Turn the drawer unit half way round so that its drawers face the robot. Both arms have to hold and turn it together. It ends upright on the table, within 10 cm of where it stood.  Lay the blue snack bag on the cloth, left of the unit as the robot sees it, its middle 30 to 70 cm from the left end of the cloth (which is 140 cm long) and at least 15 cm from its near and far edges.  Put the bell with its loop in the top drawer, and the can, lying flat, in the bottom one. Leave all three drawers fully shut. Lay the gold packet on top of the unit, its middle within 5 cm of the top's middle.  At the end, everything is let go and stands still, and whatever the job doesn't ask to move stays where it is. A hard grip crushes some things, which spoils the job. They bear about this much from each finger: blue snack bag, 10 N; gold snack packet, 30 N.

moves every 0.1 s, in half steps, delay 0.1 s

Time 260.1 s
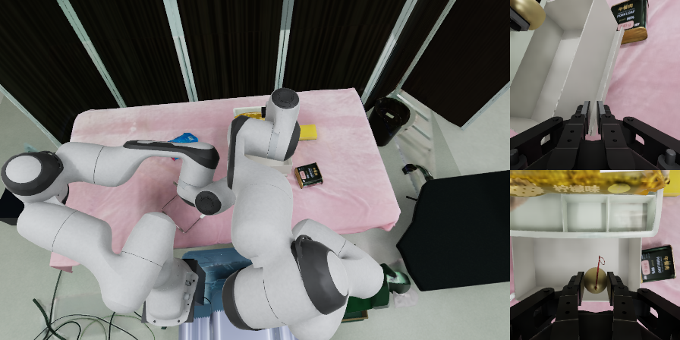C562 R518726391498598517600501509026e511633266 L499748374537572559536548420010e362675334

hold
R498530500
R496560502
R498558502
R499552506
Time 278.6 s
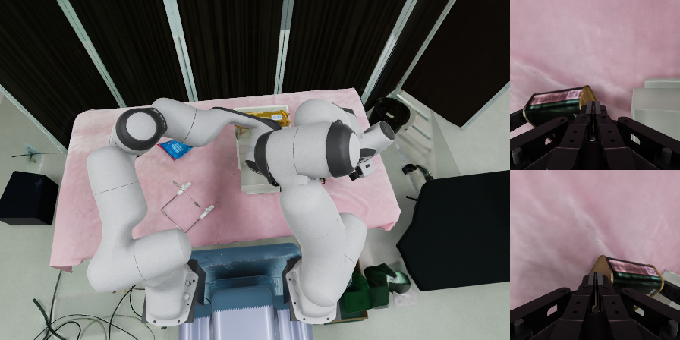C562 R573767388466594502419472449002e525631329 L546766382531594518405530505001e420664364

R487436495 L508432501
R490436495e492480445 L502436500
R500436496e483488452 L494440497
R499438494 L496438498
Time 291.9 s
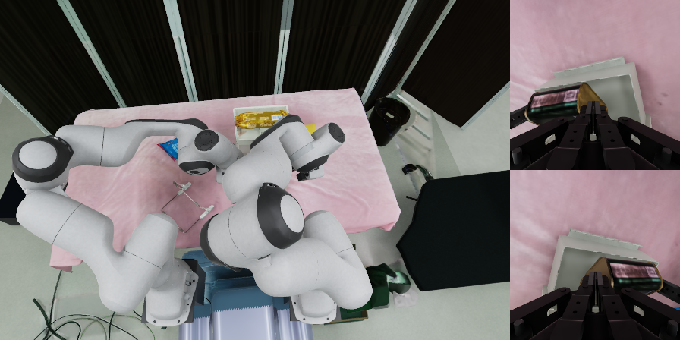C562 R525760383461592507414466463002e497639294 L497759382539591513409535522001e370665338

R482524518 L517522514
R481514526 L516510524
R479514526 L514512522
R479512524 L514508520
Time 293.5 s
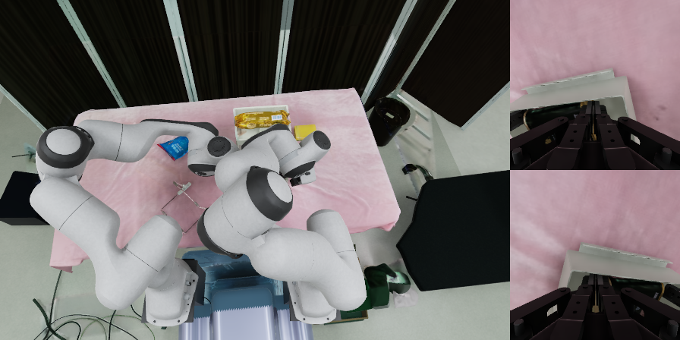C562 R526774386470595507410474464002e494643302 L498772385530595513406527520001e377668347

R504492504500500498499 L490494495498500502499
R504480500 L490484497
R504470498 L494472499
R509446495500500504499 L489448495500502496499
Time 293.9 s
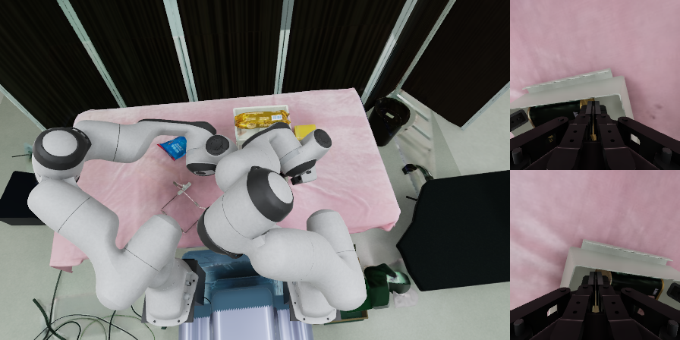C562 R527770387471595508410475463002e495641300 L497769385529595512406527520001e375666344

R513428493499500508499 L481432490501502494499
R509450493497500508499e531468477 L481454492
R503484494e519482494 L490488495
R498506498 L506508497
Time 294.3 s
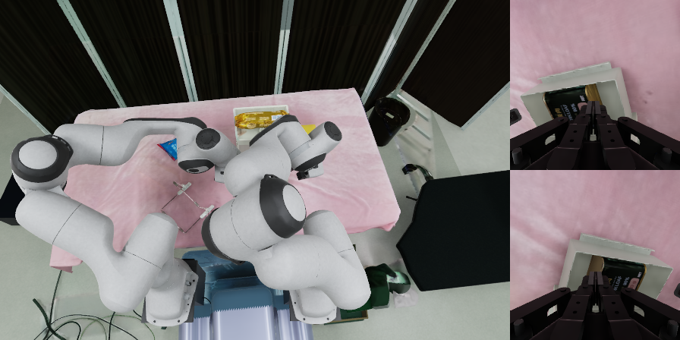C562 R528761386467594507412471463002e498638296 L494760384532594513407529521001e371663337

L506504499
hold
L496502498
hold
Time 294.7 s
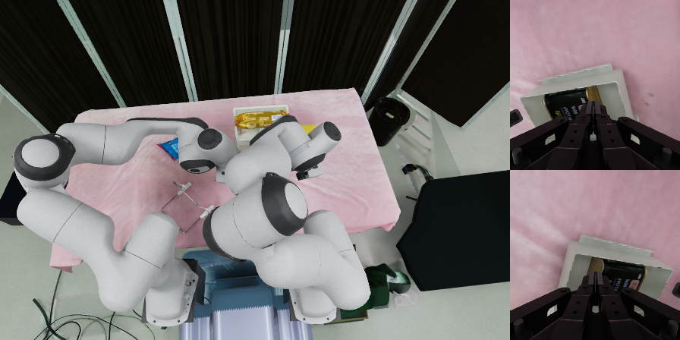C562 R528762386467594507411471463002e499637297 L494760384532594513407529521001e372663338

hold
hold
R524482501500500498540 L510502483503490508499
R548464503500500500540 L518504466508478517499
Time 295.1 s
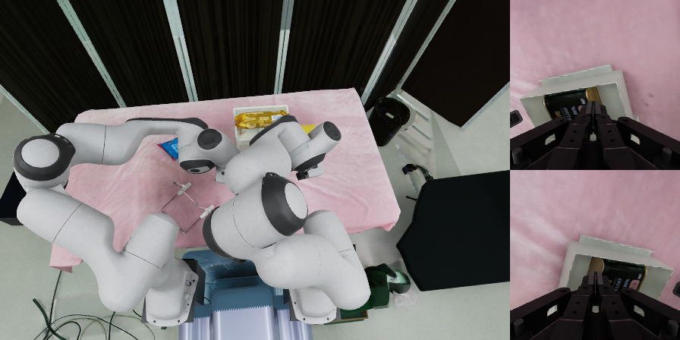C562 R530761386468595507411472463004e499637297 L494761383531594513406528518001e374661339

R542466503500500502540 L520502468510484517499
R538468500500500502540 L519498472510484515499
R544466503500500500540 L509504475508476517499
R538468502500500500540 L509504475508484515499
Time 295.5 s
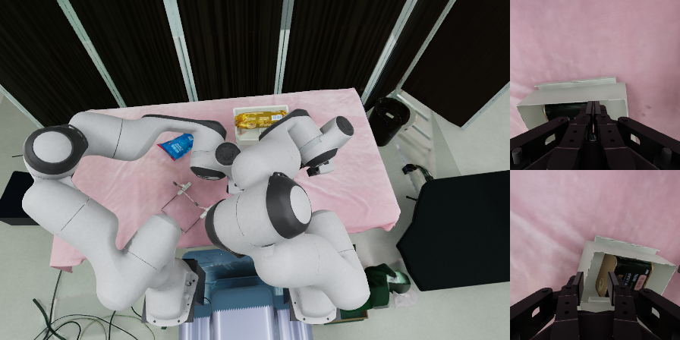C562 R540754387468595507411473464037e500636298 L497761376515596522401515505001e384652342

R540468502500498502540 L521502472510486515499
R546466501500498500540 L515508475510480515499
R540468502500500502532 L511508477509484513499
R540468500500500502524 L520522482513490509499
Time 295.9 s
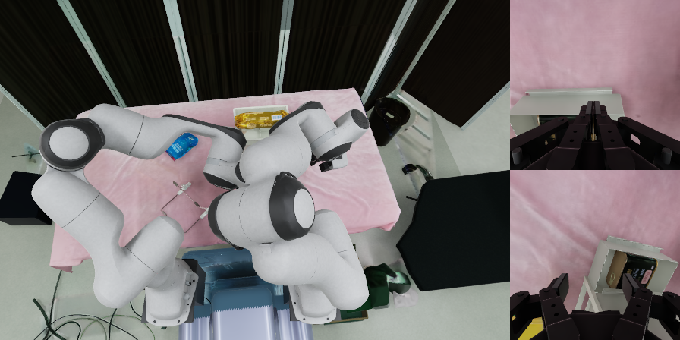C562 R549747388468594507411472464069e502635300 L501763369502595530400504495001e397647345

R544466503500498500516 L515540496515490508499
R538468502500498500507 L510540497511494505499
R516486500 L517540506514498502499
R496502498 L514548524520500500499
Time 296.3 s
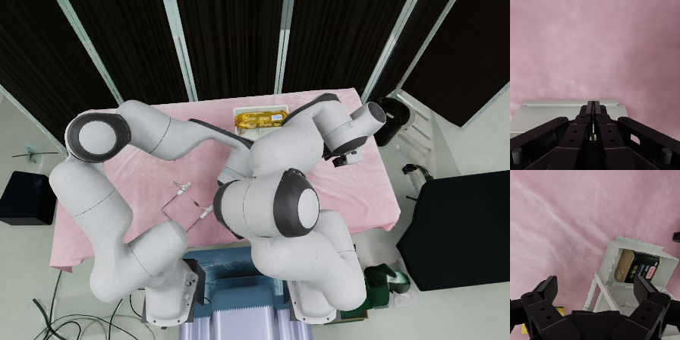C562 R556742388467594507411472464085e504634302 L504769368497592539400501491001e409645350

R496502500 L506546541522500500499
L506524553520500500499
L500504574518500500499
L492508574518500500499
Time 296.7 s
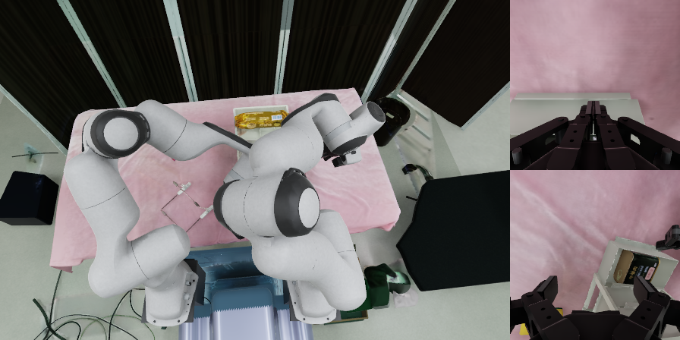C562 R555742388468594506411472463085e504634302 L504775379496585552400501492001e416647353

L494508570518500502499
L499504568518500502499
L499504564516500500499
L498506558514500500499
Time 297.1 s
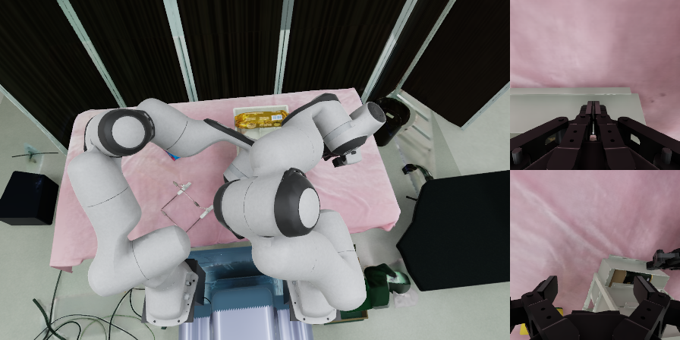C562 R555742388468594507411472463085e504634302 L503776393496578563400501492001e417649355

L497506544508500501499
L500504534
L501502528
L501504528
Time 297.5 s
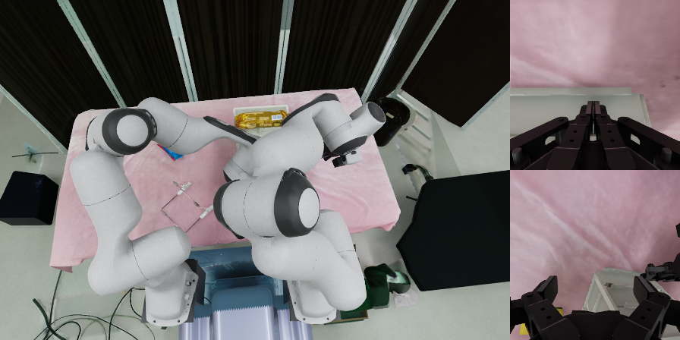C562 R555742388468594507411472463085e504634302 L503776400495576565400501492001e418651356

L500504516
L501504506
L502490480
L505480456
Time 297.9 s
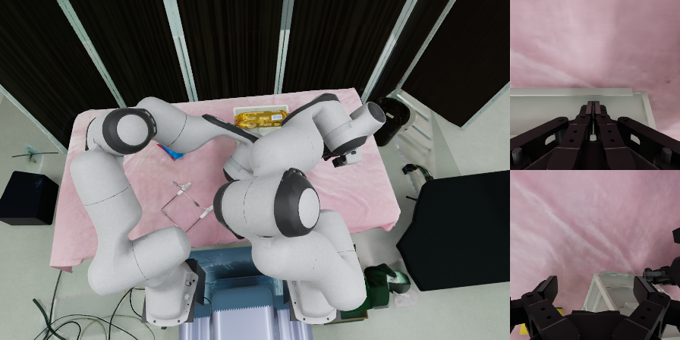C562 R555742388468594507411472463085e504634302 L503776401496576565400501492001e417650355

L502458444
L499442452
L497458475
L496462477500498500540e482478476
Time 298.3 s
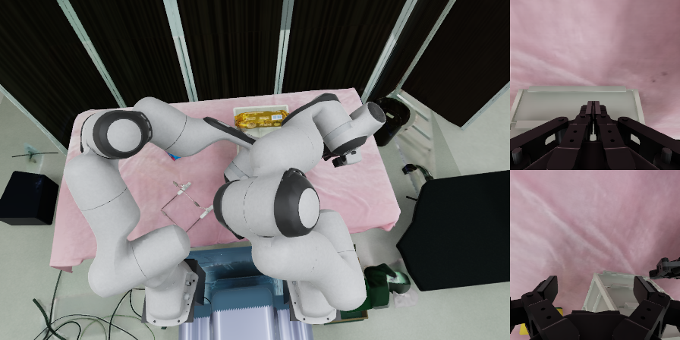C562 R555742388468594507411472463085e504634302 L504767391496575566400501492001e417643350

L499460476500498498540e481480476
L501450474500500500540
L498470486500500500540
L499480490500500500540
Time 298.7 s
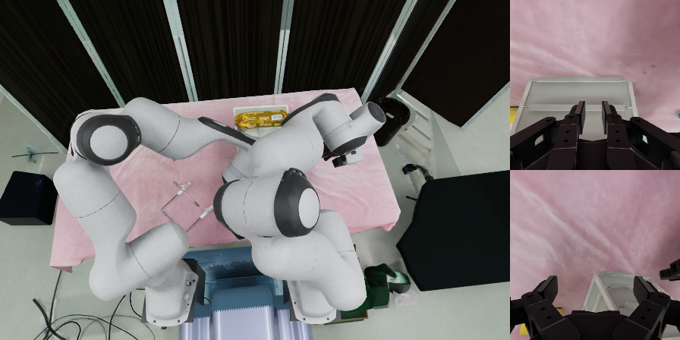C562 R555742388468594507411472463085e504634302 L504759387496575566400501492029e414639345

L499480488500500500540
L500474486500500500540
L497478490500498500540
L497484494500498500531
